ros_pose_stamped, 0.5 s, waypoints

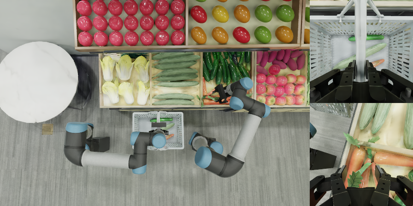R 390 -492 356, -11 34 -93, 97 25 -2, 54. L 145 -74 395, 18 0 -98, 0 -100 0, 17. Camera 162 -51 1651, 14 0 -99, 0 -100 0
right_pose: {position: {x: 0.3902, y: -0.4915, z: 0.3562}, orientation: {x: -0.605, y: -0.775, z: -0.102, w: 0.151}}
right_gripper: {position: 0.0542}
left_pose: {position: {x: 0.1449, y: -0.0736, z: 0.3949}, orientation: {x: 0.996, y: 0.001, z: 0.090, w: 0.001}}
left_gripper: {position: 0.0174}

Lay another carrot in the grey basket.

right_pose: {position: {x: 0.3866, y: -0.5913, z: 0.3620}, orientation: {x: -0.612, y: -0.763, z: -0.117, w: 0.170}}
right_gripper: {position: 0.0543}
left_pose: {position: {x: 0.1448, y: -0.0735, z: 0.3949}, orientation: {x: 0.996, y: 0.001, z: 0.090, w: 0.001}}
left_gripper: {position: 0.0000}
